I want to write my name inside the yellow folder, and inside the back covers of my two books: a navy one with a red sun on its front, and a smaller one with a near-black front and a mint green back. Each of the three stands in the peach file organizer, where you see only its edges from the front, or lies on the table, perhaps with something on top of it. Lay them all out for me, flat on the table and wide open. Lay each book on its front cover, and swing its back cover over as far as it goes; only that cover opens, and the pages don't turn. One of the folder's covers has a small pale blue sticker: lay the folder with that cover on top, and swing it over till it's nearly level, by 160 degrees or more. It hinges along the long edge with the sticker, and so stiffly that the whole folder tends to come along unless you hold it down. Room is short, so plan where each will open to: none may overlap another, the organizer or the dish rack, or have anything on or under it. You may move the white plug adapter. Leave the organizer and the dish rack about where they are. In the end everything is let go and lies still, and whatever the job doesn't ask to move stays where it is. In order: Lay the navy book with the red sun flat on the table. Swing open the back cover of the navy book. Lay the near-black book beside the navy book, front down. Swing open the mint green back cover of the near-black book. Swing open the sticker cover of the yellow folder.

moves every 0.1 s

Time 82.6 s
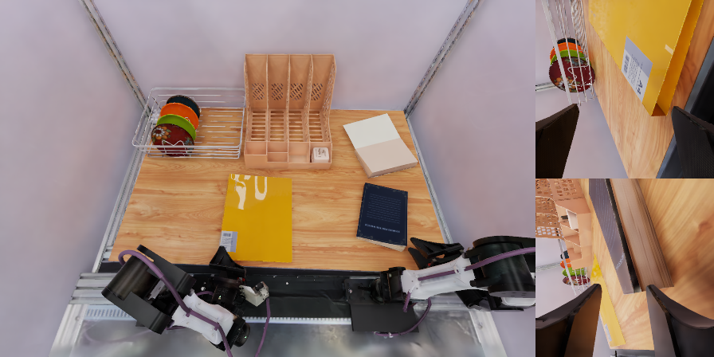C560 R609700310480536591517593467043 L464699300520536591501593463083

L497493506506503505500
L497495504504502503500
L497498502502501502500
L498500501
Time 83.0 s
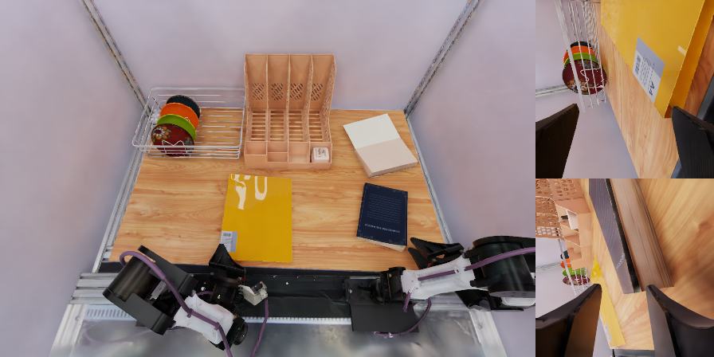C560 R609700310480536591517593467043 L464698301522533592497594467083

hold
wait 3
R498499502500498499500
R496499504500496498500
R495498505500494497500
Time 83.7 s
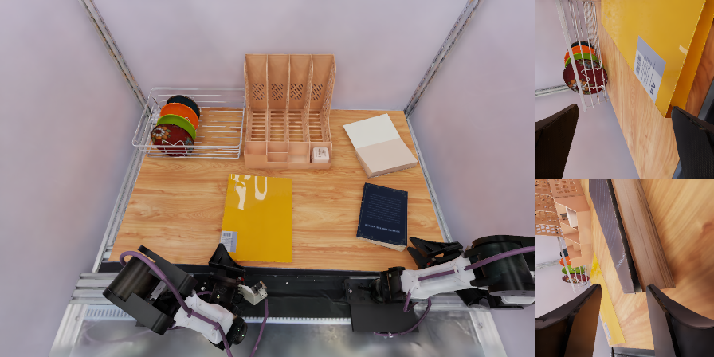C560 R608700311478536590518593467043 L463698301522532592497595468083

R495497505500494496500
R496496504500495495500
R496495504500496494500
R495494503500496494500
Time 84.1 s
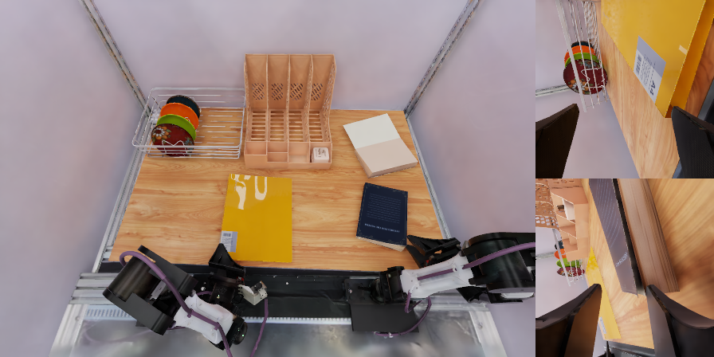C560 R607700312474537589523592468043 L463698301522532592497595468083

R493494503500496495500
R494496502500497497500
R494497501
R495498500
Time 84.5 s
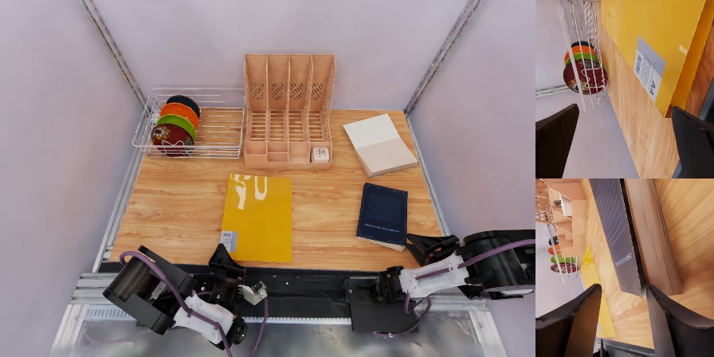C560 R606699313473538588526591469043 L463698301522532592497595468083

R496498500
R496498500
R496498500
R496498499
R496499499
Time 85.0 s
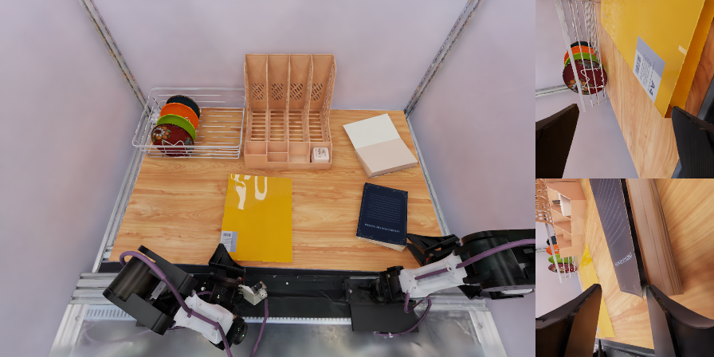C560 R606699313473538588528591469043 L463698301522533592497594467083

R496499499
R497500499
R498500500
hold
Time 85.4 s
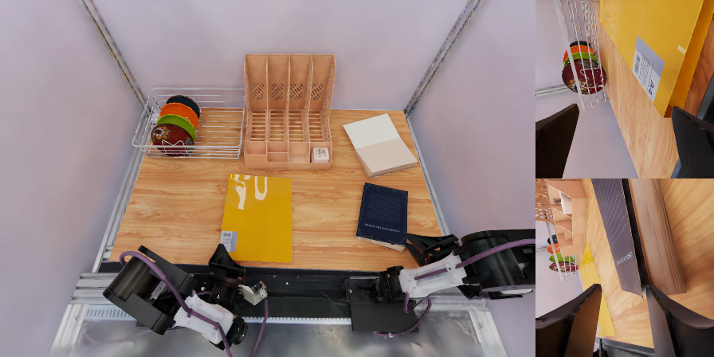C560 R605698313473538588527591469043 L463698301521533592497594467083

hold
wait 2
R497498501499499498500
R494496502499498496500
R492492505500496495500
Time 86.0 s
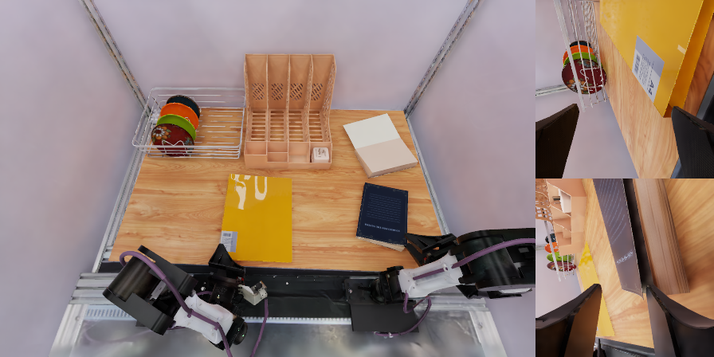C560 R604698314473539588530590470043 L463698301521533592497594467083

R491489507500495495500
R490485511501494498500
R489481514501494500500
R482475518501493502506
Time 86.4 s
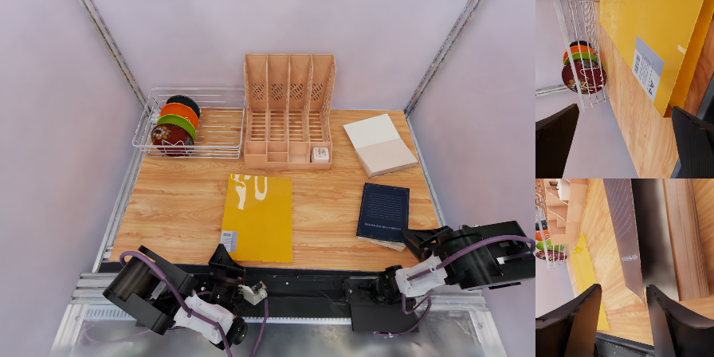C560 R600694316467541585538588472044 L463698301521533592497594467083

R478470521502492503506
R474465524503492503511
R473463526503492505508
R472463527503492506512
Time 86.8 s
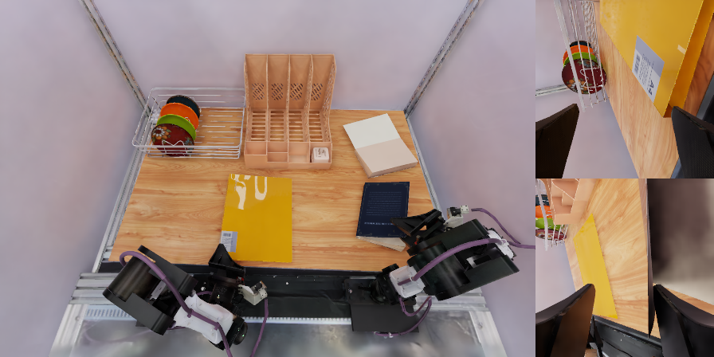C560 R590686322456542579543587477057 L463698301521533592497594467083

R473463528503492506508
R474466530503490505514
R476467531504488504510
R486474527504492503506
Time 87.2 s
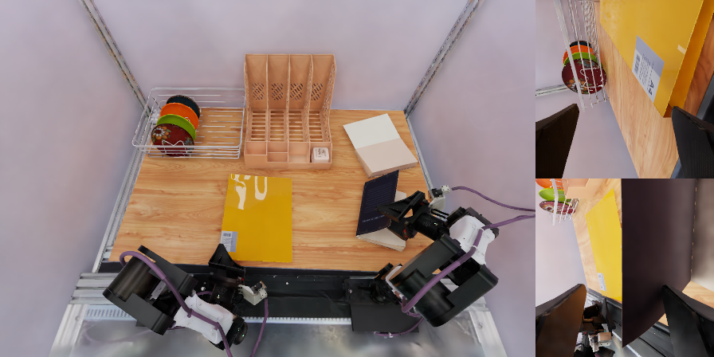C560 R578678327442542570543589483072 L463698301521533592497594467083

R484479527504490503508
R480481528505487502508
R484483525506489501506
R483488526507488500505
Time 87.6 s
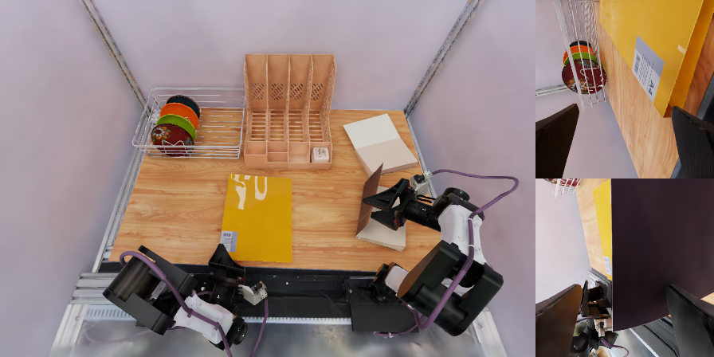C560 R570676331432541560543589488080 L463698301521533592497594467083

R486493525506489501505
R483496525506487501500
R490495521506491500500
R494495520507494500500
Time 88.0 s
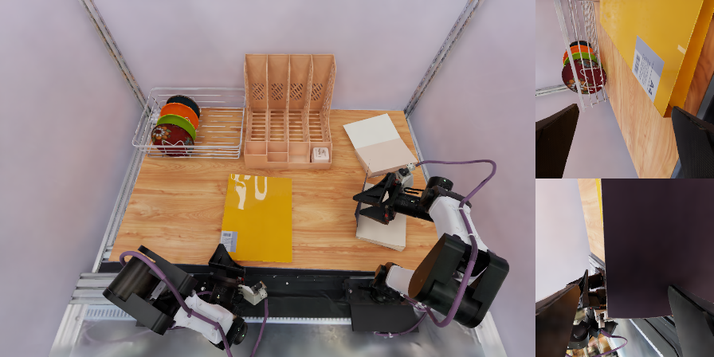C560 R563677334424541551542590491084 L463698301521533592497594467083

R495495519508494499500
R494497519508493499500
R493498518507493500500
R496497518507495500500
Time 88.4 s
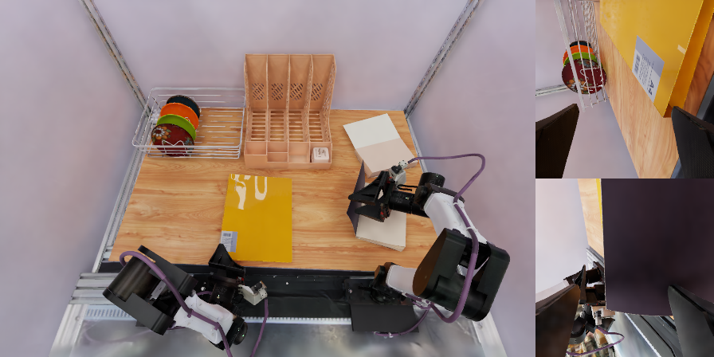C560 R560679335421540546543590494084 L463698301521533592497594467083

R497496518508496500500
R497496518508496500500
R496496517508495500500
R497496516507496500500
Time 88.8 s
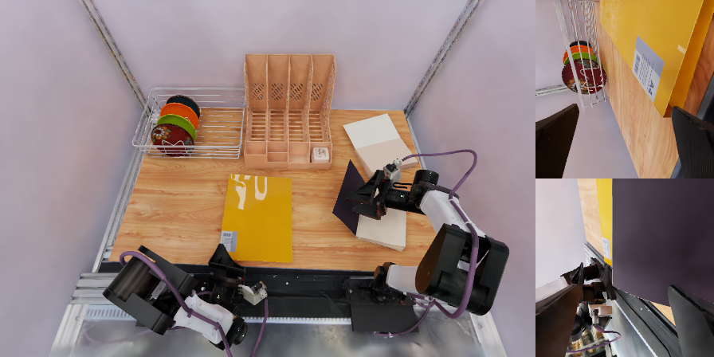C560 R558680336419540543543590497084 L463698301521533592497594467083

R499494515507497500500
R502492515507499500500
R503492515507499500500
R503492514507500500500
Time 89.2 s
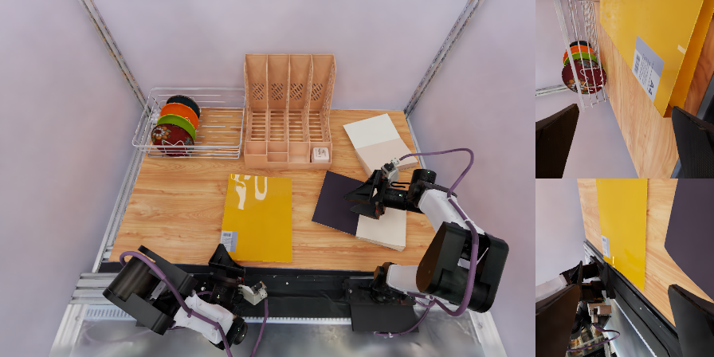C560 R558680337419540542543590498084 L463698301521533592497594467083

R503492514507499500500
R502493512506499500500
R501494508504499501500
R500497503
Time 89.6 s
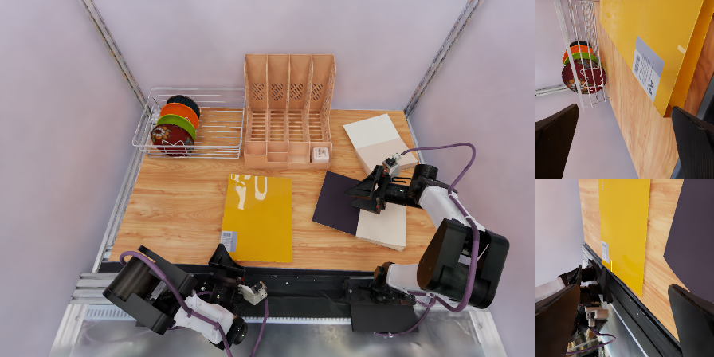C560 R559679340419539544544590502084 L463698301521533592497594467083

hold
hold
hold
hold
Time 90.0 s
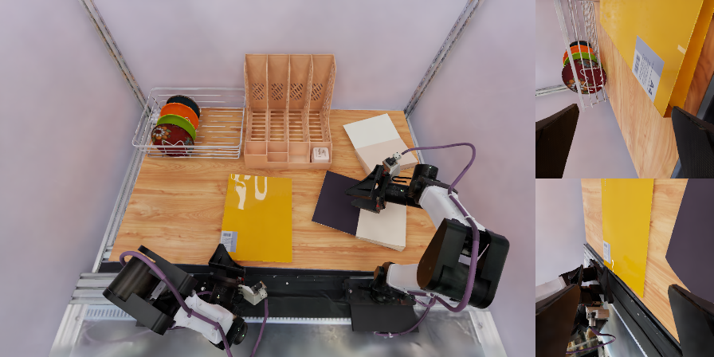C560 R558678340418537544543590503084 L463698301521533592497594467083

hold
R487509500496497497467 L500500501500499500500
R474516500493493494467 L501500501
R465523501491491492477 L501500501500498500500
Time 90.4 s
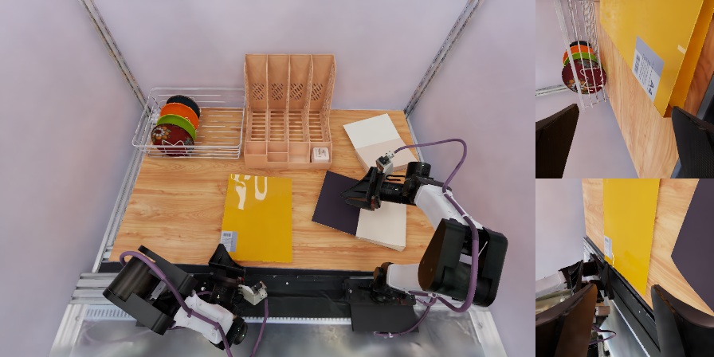C560 R553679340415538537543590505051 L463698301521533592497594467083

R465527506490492489460 L502500501500497500500
R467528511490495487460 L502501501500497500500
R467527515491495486471 L503501501500497500500
R467526517493496485486 L504501501500497500500
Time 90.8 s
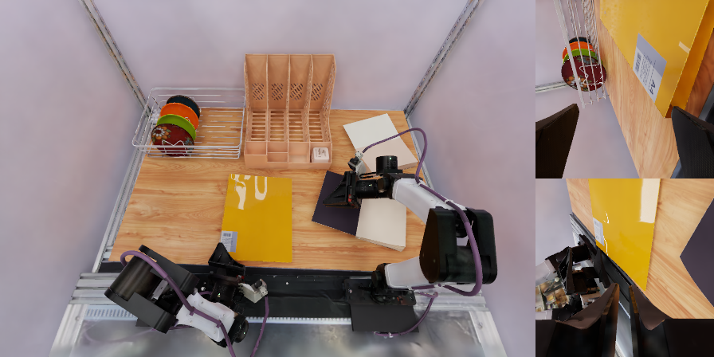C560 R539686339415548519549587501008 L463698302519533593497594467083

R469527518494497485489 L505501502499496500500
R470530514494497485500 L505501502499495499500
R482523512496500488500 L505501501499496499500
R489524508497501489500 L505501500500497499500
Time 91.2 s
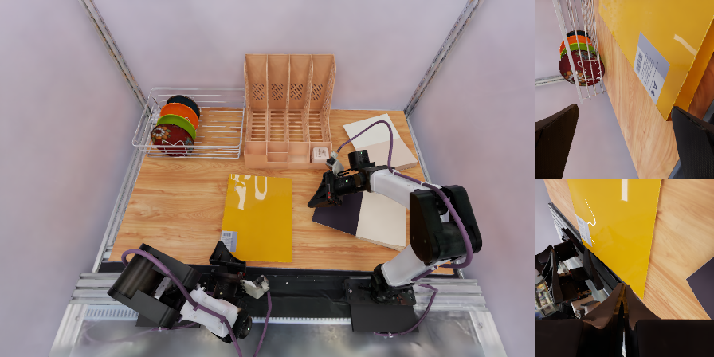C560 R528693340418557508557582499000 L463698303515533593499594467083

R494523504498501490500 L505501500
R494524503497500490500 L504501500500497500500
R493524501497500490500 L504501501500497499500
R494520502499500491500 L505501500
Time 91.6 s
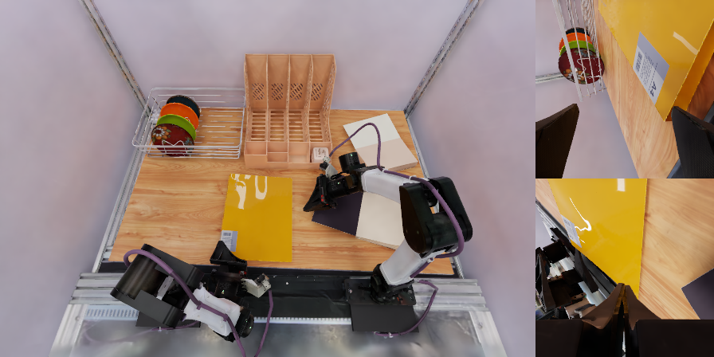C560 R526699339421562502562579496000 L463698304513533594500594467083

R497516503500501492500 L504500500
R498514504501501493500 L504500500499498499500
R499513505501501493500 L504500500
R500510506501501494500 L504501502499496499500
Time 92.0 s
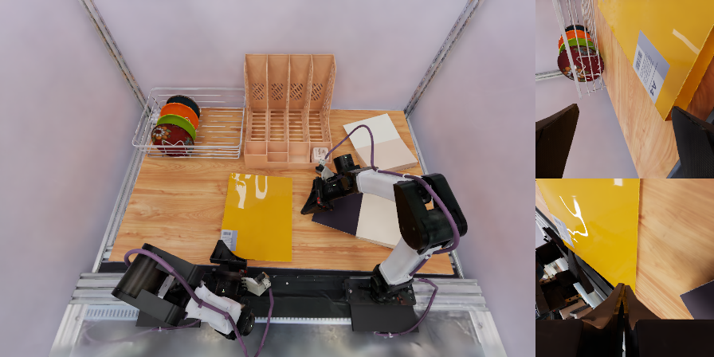C560 R524702338423564500564577496000 L463698304511533594500594467083

R502507507502502495500 L505501503499494498500
R503505507502502495500 L505501504499493498500
R503505506502502495500 L505501505499492498500
R503505506502502495500 L504501503500495499500
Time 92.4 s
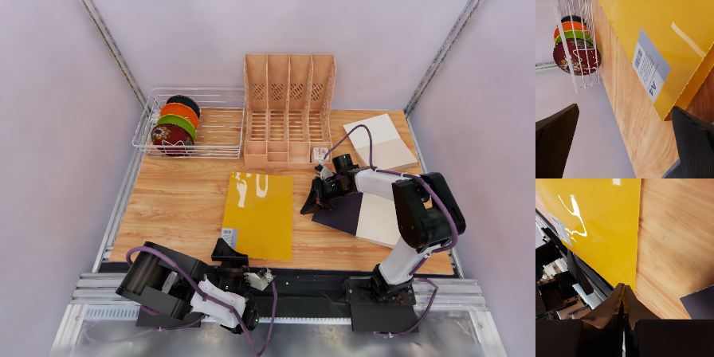C560 R524702338423564500564577496000 L463698306505534594504594466083

R503505505502502495500 L504501501
R503504504502502496500 L504501499
R502503503501501497500 L504500499
R501501502 L504500499
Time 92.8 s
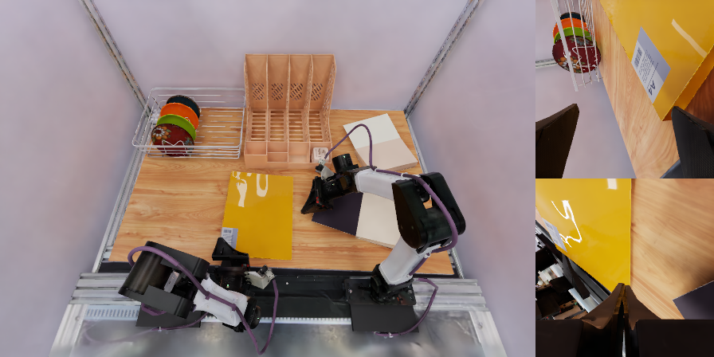C560 R525703339426567502567574496000 L463699306504534594504594466083

L504500499
L503500499
hold
hold
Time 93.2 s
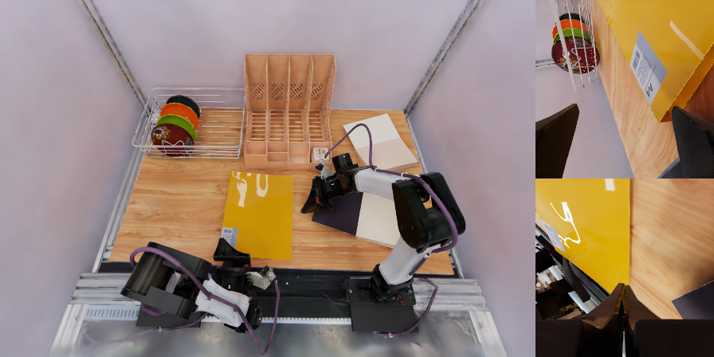C560 R525703340426568502568574496000 L464699306504534594505594466083

hold
hold
L499499500
L499498500499501499500
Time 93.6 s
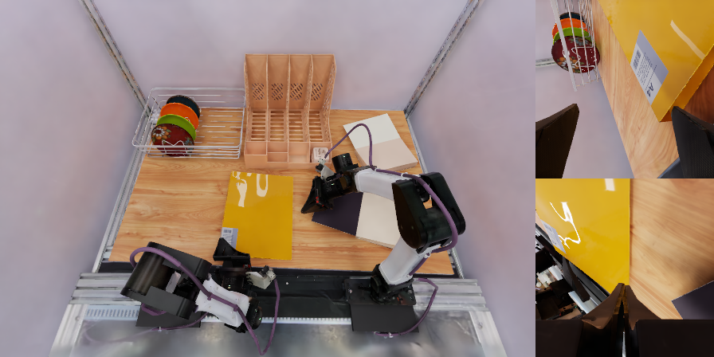C560 R525703340426568502568574496000 L464699306504533594505594466083

L499497499
L499497499499501497500
L499497501499500497500
L498497503498498496500
L498497505498496496500
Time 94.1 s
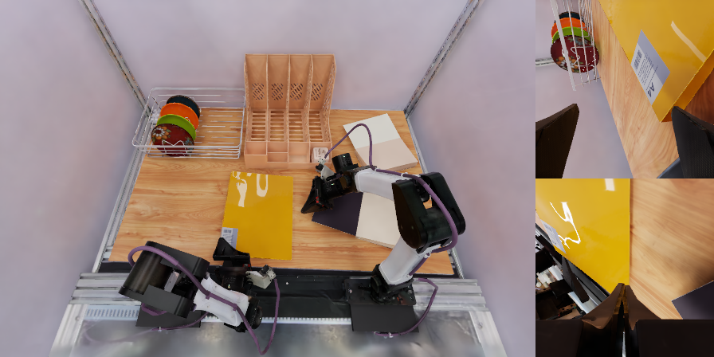C560 R525703340426568502568574496000 L464698306503534594507594466083

L498497506499495496500
L499498504499497497500
L500498501
L501498500
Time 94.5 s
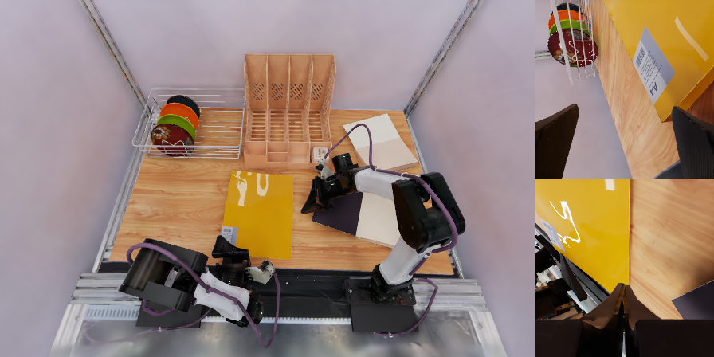C560 R525703339426568502568574496000 L463698308500534594509594466083

L502499500
L502499500
L502499500
L501499500
L501499500
hold
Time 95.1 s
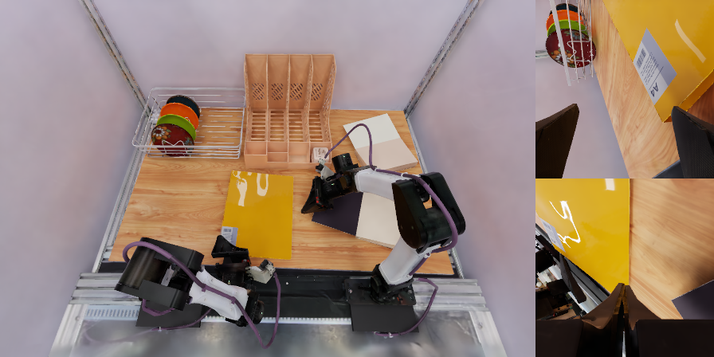C560 R525703339426568502568574496000 L463697308501535594512593465083

hold
hold
hold
hold
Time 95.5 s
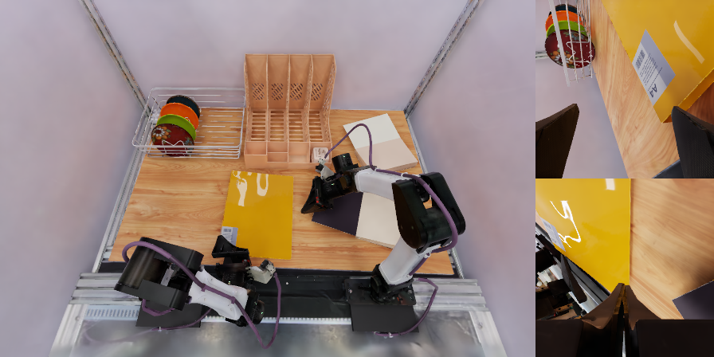C560 R525703339426567502567574496000 L464697307501535594512593465083

hold
L497502499501501504500
L495504498502503507500
L495505501502501507500
L494506504502498508500
L497506505501495506500
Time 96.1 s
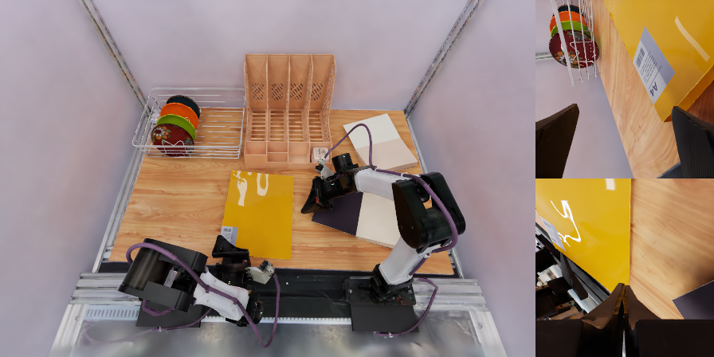C560 R525703339426567502567574496000 L463698308500534594507594467083

L498506507501493504500
L499506505500493502500
L501506501499495500500
L502506498
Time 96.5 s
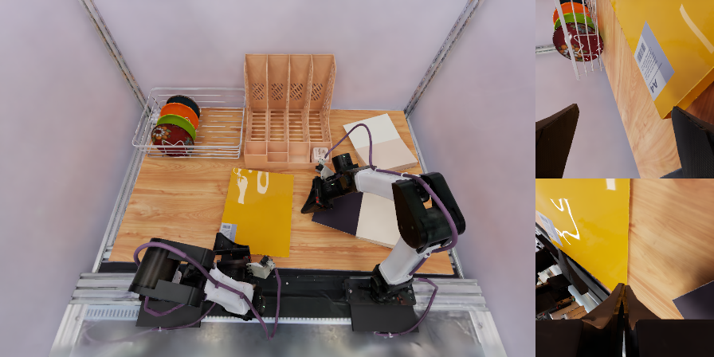C560 R525703339426567502567574496000 L462698310494532595505595468082

L503506497
L502506497
L503506497
L502505497
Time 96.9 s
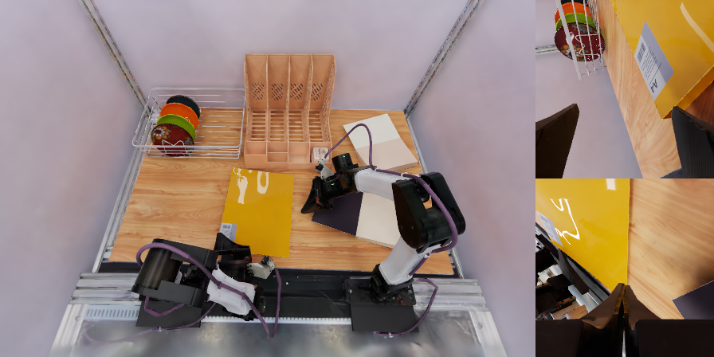C560 R525703339426567502567574496000 L462698310494532595503595469082

L502505498498498497500
L501505498498498496500
L501505498498499496500
L501505498498499496500
L502505494499503498500
L503505489499507499500
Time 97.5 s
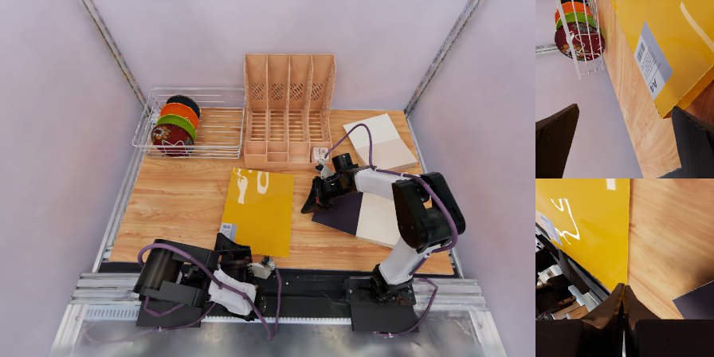C560 R525703339426567502567574496000 L462699309494533594505595468082

L502504490499507500500
L500499491501510504500
L496496494503510507500
L495494495505511509500
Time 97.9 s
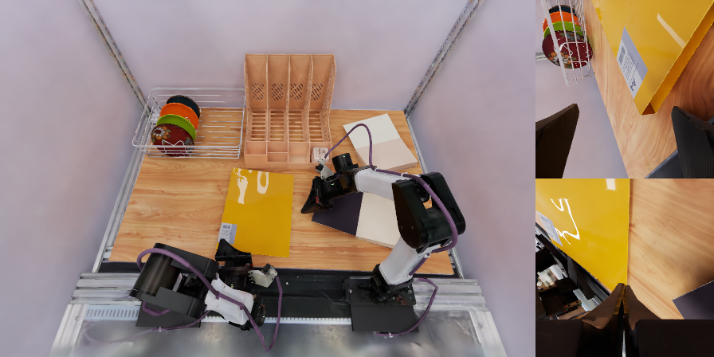C560 R525703339426567502567574496000 L464702306501536593507593464082

L495493494505512509500
L495492495506512510500
L494492495506513510500
L494492498506510509500
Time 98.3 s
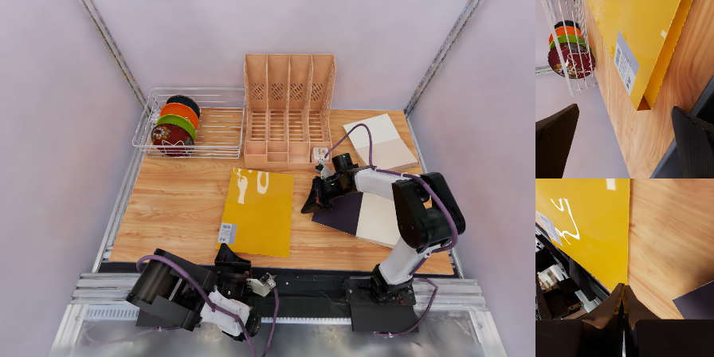C560 R525703339426567502567574496000 L465702302509535593502594465082

L494491502505507509500
L494491504505505508500
L494491505505504508500
L494491505505504508500
L494491505505504508500
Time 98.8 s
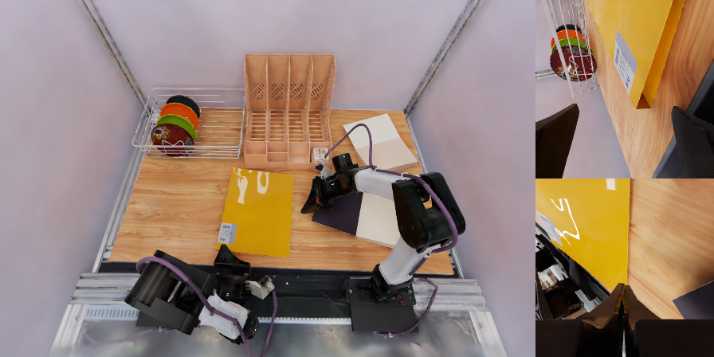C560 R525703339426567502567574496000 L464702302510535593501594465082

L495491505505504507500
L497491504505504506500
L499492502504504504500
L501493502503503502500
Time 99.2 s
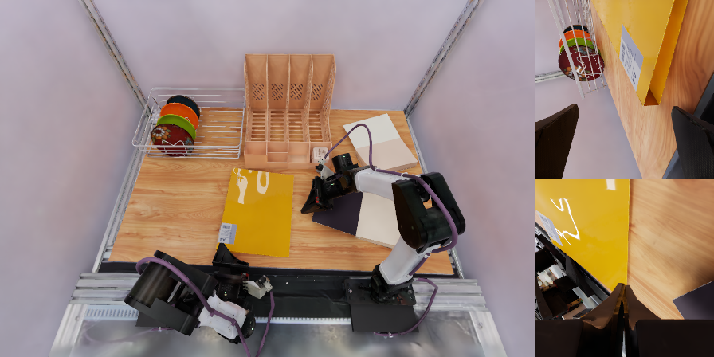C560 R525703339426567502567574496000 L463701303510533594495594468082

L502495501502502501500
L502497501
L502499500
hold
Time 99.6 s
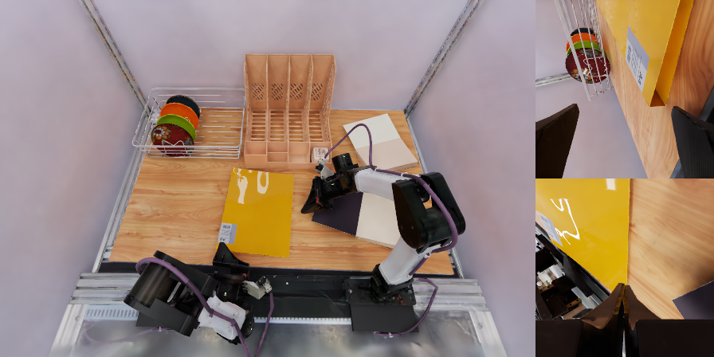C560 R525703339426567502567574496000 L463700303511531594493595470082

hold
hold
L499500503499501498500
L498499506499502497500
L496499508498503496500
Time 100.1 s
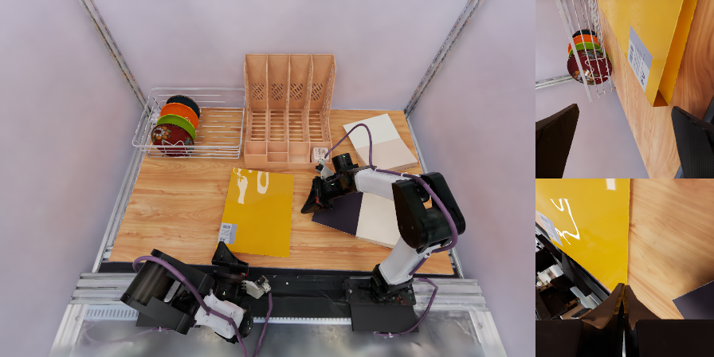C560 R525703339426567502567574496000 L462699304513531594492595470082

L497500509498504495500
L500502506498502496500
L501502506498502497500
L502503506498503497500
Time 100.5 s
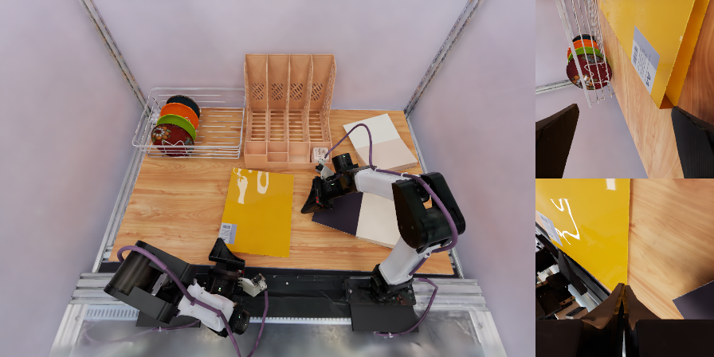C560 R525703339426567502567574496000 L461698306517532593492595469082

L500502507499502496500
L500502507499503496500
L501502507499503496500
L501502506499503496500
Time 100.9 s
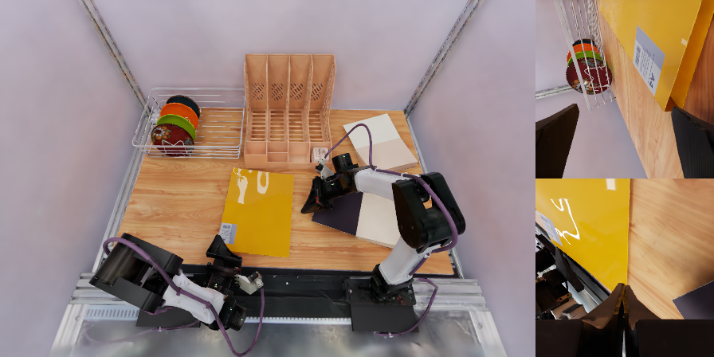C560 R525703339426567502567574496000 L460698308520533592492594468082

L503502504499501496500
L505502501499501496500
L504503501
L503503501
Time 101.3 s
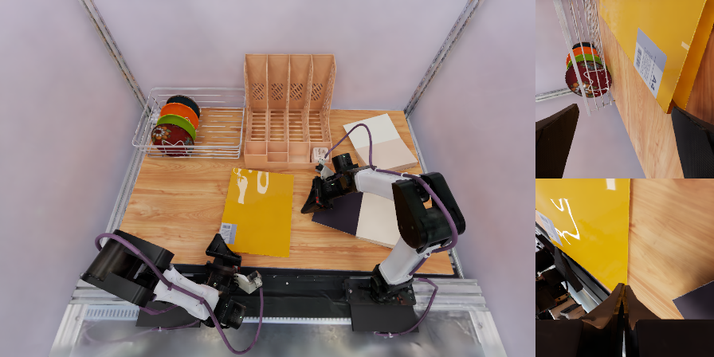C560 R525703339426567502567574496000 L460698309522533592492594468082

L503502501500499497500
L502502501
L502501500
hold
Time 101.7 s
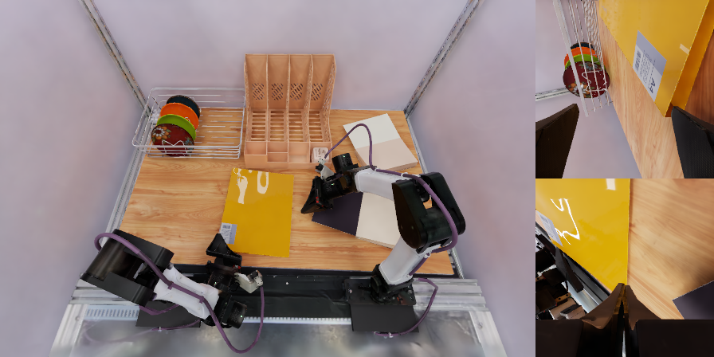C560 R525703339426567502567574496000 L460698309522533592495594467082

hold
hold
hold
hold
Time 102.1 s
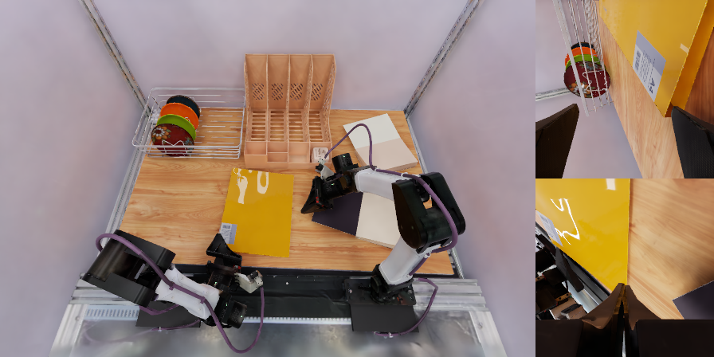C560 R525703339426567502567574496000 L460698309522533592494595468082

hold
hold
hold
L501501500500500502500
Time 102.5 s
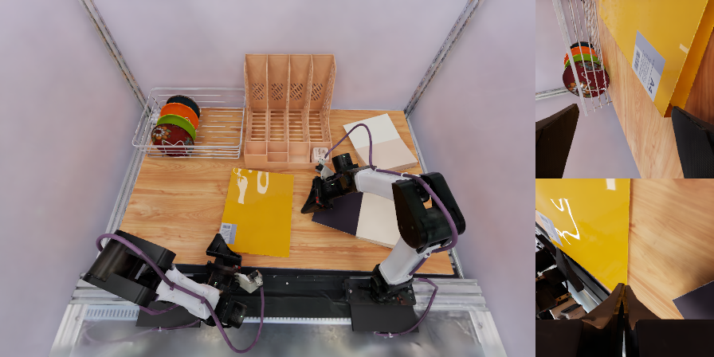C560 R525703339426567502567574496000 L460699309522533592495595468082

L502502500501499504500
L502502500501499504500
L503501500
L502500502500498501500
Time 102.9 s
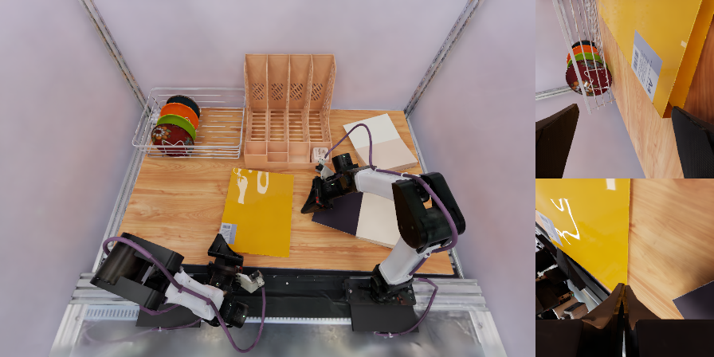C560 R525703339426567502567574496000 L460699309519532593492595469082

L501500503500496500500
L502500505500494500500
L503500505500494500500
L502500505500494500500
